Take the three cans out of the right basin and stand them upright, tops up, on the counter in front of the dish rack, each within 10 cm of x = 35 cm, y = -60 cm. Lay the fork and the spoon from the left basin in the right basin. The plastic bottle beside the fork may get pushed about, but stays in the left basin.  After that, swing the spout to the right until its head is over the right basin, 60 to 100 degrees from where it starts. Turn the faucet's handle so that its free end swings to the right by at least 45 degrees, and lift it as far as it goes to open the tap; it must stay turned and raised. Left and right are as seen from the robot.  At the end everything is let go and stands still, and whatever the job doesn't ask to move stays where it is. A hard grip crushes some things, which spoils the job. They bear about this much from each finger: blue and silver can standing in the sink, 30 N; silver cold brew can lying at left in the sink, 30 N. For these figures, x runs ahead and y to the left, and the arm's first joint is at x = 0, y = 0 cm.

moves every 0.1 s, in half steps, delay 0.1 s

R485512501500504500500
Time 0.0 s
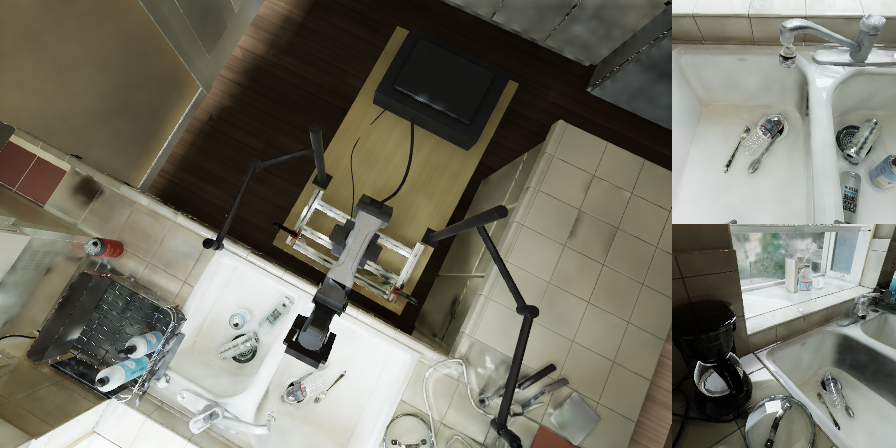C581 R476752199468565431409501542074

R471524502499508502500
R456546504502512501500
R443576515508516497500
R445592520513516494500
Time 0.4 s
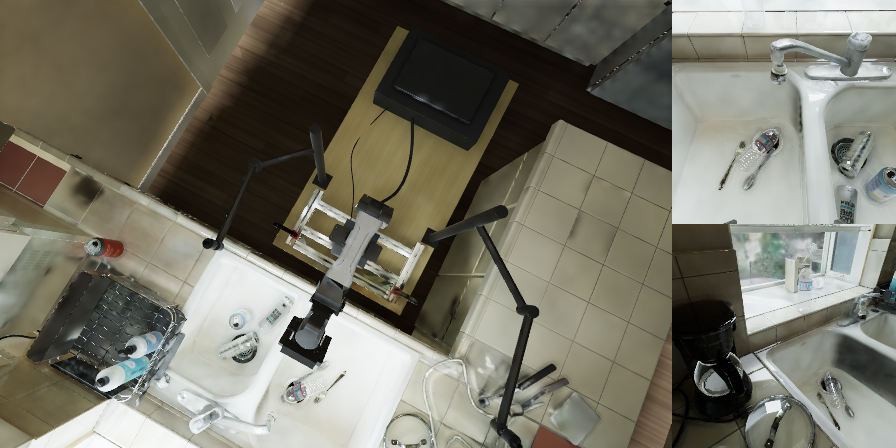C581 R469751198462559429412501547074

R444602517515516493500
R444608517515516493500
R441612520515518493500
R457598522515514493500
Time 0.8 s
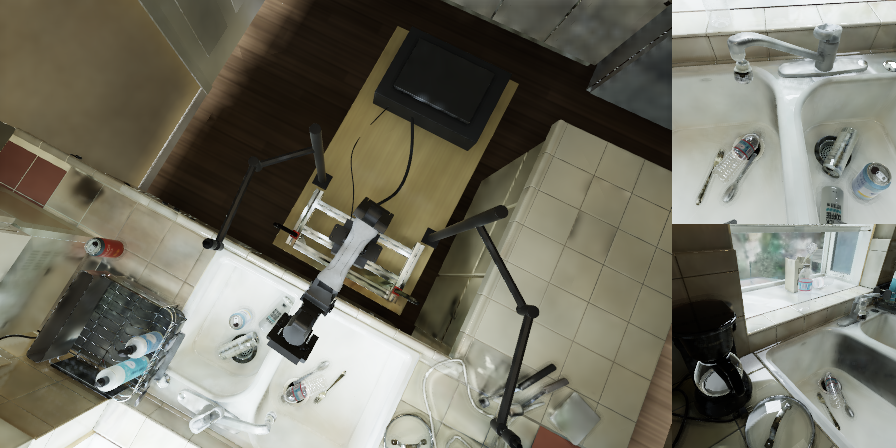C581 R459760198456559432417501556074

R459598523516514491500
R453600523514514492500
R443612525515518493500
R461606530516514491500
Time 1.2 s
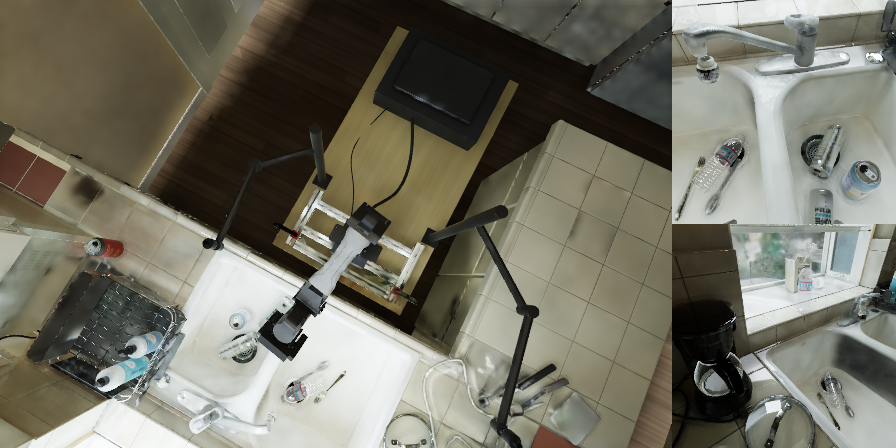C581 R450768199450558436421501562074

R463606531516514491500
R456602530514516492500
R449612534514520492500
R468606535517516489500
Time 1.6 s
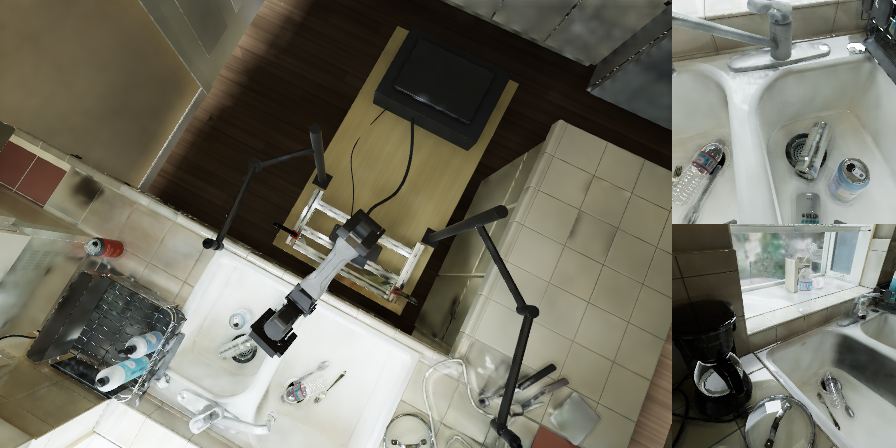C581 R441777200445558440426500568074

R467606537514516490500
R457600533509518493500
R449606538508522495500
R451618544512522492500
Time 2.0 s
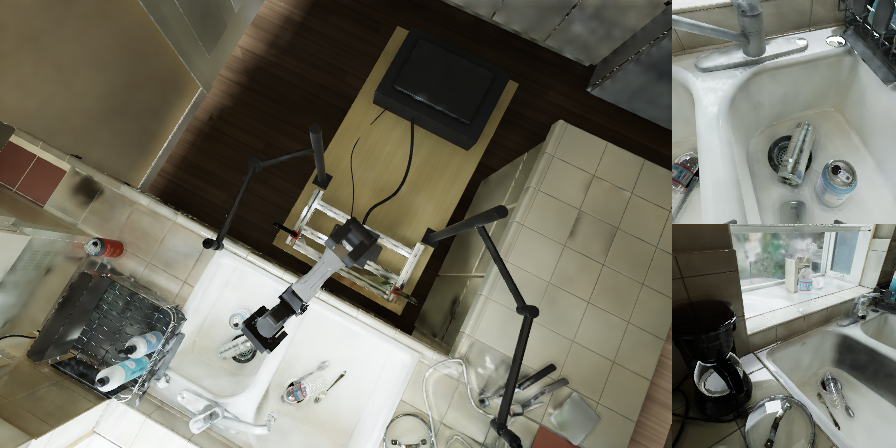C581 R432785201439556444432499573074

R453618544510522491500
R456614543509522493500
R458614544507524492500
R458616542507524492500
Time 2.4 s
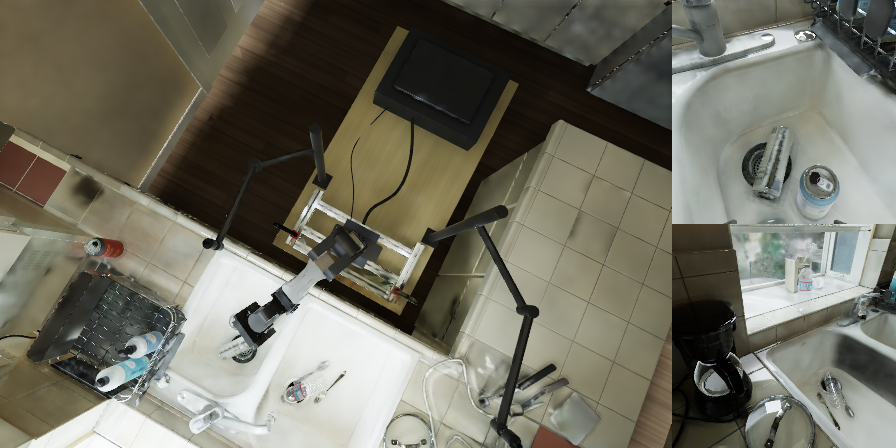C581 R421795203432553449440499580074

R463614541507524492500
R473620537507524492500
R480622529507524494500
R486624527507524494500
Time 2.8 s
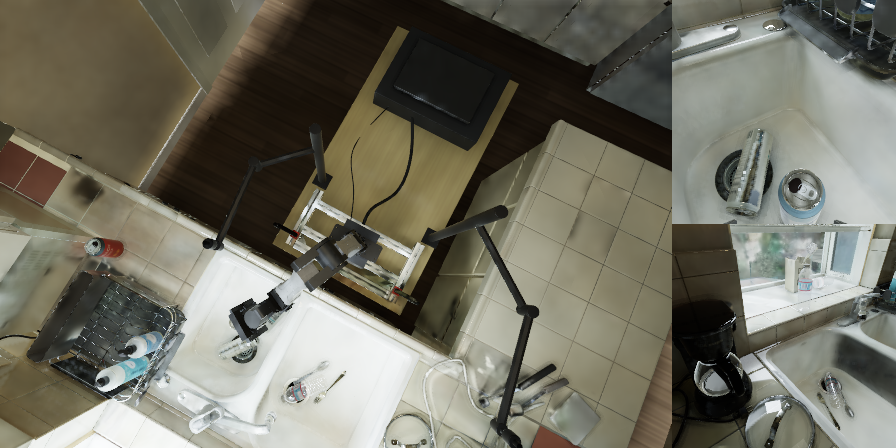C581 R413807205426550456448500586074

R496608528508520490500
R500594523507518492500
R497578514505516498500
R496574509505514498500
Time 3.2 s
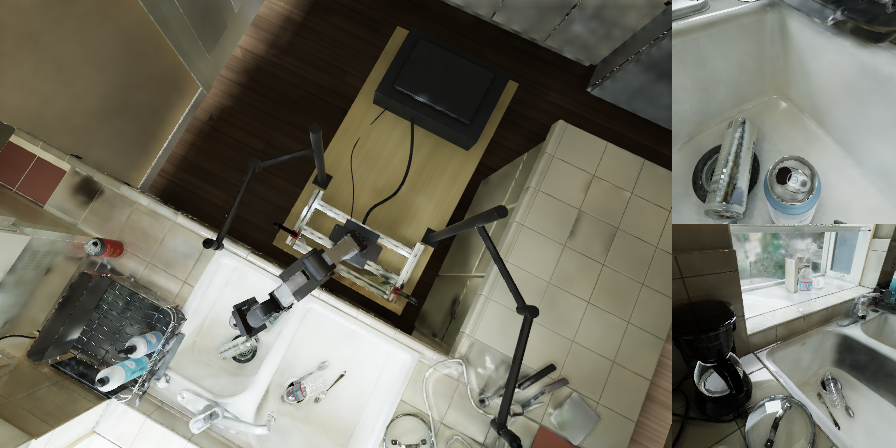C581 R411818207423551462455499589074

R499572513506514496500
R503564510506510496500
R504550506506508496500
R507546505506506496500
